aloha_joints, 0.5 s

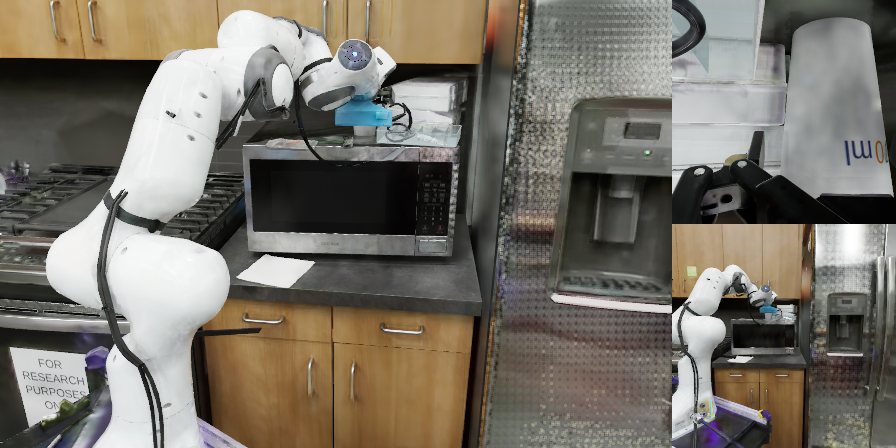R joints 14 33 0 -74 58 166 -63, 881 214 393, 80 42 -42, -46 89 0, 89. Camera -383 -598 608, 76 55 -35, 59 -81 0
[0.253, 0.579, 0.005, -1.295, 1.019, 2.898, -1.103, 1.00]

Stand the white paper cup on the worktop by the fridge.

[0.277, 0.603, -0.030, -1.257, 0.971, 2.865, -1.041, 0.87]
